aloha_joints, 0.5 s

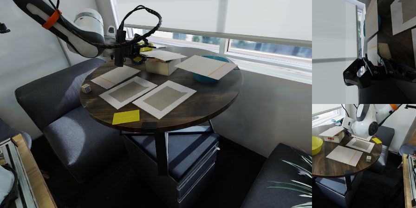R joints 23 20 -19 -118 -128 145 53, 724 -13 114, 85 -42 -32, -34 3 -94, 42. Camera 232 -584 382, 51 62 -60, 71 -69 -11
[0.399, 0.353, -0.326, -2.065, -2.232, 2.525, 0.930, 0.47]

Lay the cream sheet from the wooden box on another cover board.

[0.404, 0.361, -0.328, -2.060, -2.231, 2.522, 0.934, 0.47]
